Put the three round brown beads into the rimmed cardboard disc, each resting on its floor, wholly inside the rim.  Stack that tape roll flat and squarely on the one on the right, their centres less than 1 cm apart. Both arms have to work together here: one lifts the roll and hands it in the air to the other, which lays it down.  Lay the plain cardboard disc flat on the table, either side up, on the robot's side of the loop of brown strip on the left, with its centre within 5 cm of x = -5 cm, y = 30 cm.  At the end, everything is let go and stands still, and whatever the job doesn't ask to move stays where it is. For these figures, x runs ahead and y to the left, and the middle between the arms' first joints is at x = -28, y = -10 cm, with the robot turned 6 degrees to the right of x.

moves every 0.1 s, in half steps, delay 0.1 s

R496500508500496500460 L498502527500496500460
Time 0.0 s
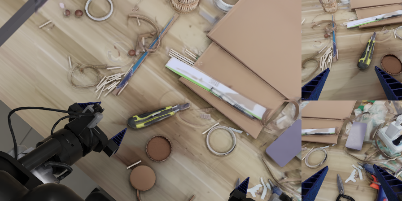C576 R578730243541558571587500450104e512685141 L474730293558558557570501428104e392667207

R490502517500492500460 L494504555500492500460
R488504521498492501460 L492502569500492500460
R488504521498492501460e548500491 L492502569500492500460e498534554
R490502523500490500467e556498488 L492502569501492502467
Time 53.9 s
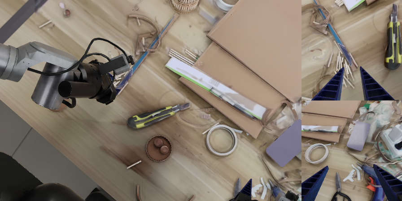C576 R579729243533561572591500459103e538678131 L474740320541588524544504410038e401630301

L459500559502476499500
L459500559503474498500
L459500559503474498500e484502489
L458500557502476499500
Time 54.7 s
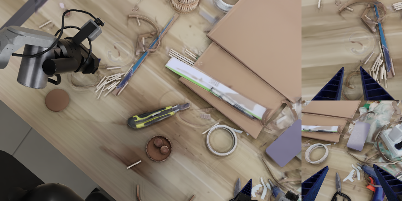C576 R579729243533561572591500459103e538678131 L457740343532586540574504433038e397628298

L459500559502476499500
L457500560502474496500
L462500559502476496500
L459502556502476499500
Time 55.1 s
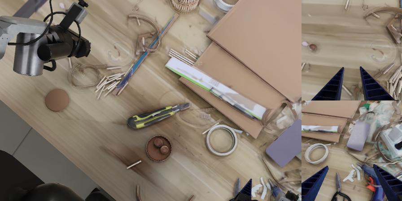C576 R579729243533561572591500459103e538678131 L448740355526584547585503448038e397629298

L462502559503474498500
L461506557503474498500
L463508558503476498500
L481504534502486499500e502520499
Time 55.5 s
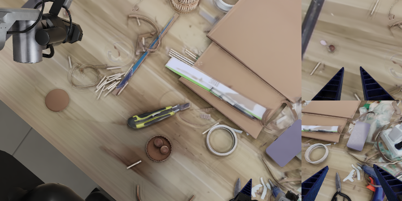C576 R579729243533561572591500459103e538678131 L439741367518583552594502465038e398631299

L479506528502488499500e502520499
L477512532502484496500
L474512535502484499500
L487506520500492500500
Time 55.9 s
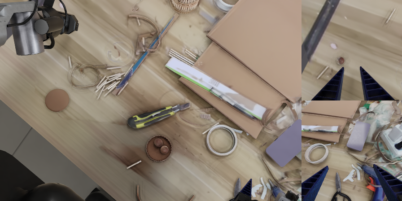C576 R579729243533561572591500459103e538678131 L434743374513583555597501475038e399635299

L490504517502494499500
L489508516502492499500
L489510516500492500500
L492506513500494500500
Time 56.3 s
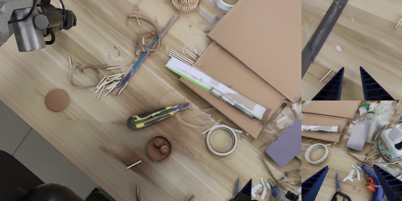C576 R579729243533561572591500459103e538678131 L432744377510582556598501481038e401637300

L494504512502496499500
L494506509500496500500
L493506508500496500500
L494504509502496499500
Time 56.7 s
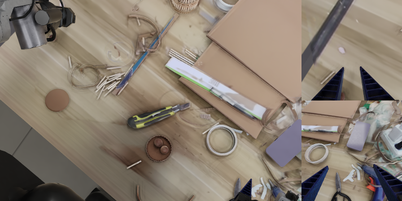C576 R579729243533561572591500459103e538678131 L430745379509582556599500484038e402638300

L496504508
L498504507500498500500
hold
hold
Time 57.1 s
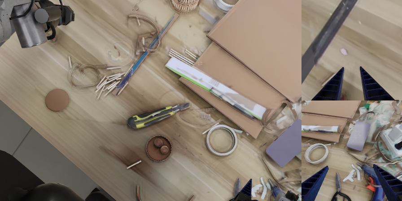C576 R579729243533561572591500459103e538678131 L429745381508582557599500487038e402639301

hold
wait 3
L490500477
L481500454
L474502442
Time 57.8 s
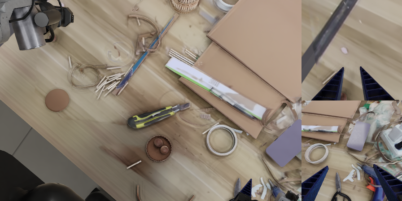C576 R579729243533561572591500459103e538678131 L428745378507582557599500487038e401639300

L477502442
L479502448
L483500455
L486500465
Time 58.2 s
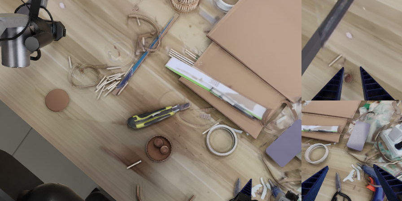C576 R579729243533561572591500459103e538678131 L423746368507582557599500487038e394635296

L493500480
L494498485
L494496485
L492500483
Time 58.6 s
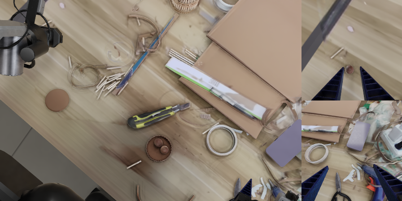C576 R579729243533561572591500459103e538678131 L421746363507582557599500487038e392633294

L495500486
L494498489
L496498491
L496498491
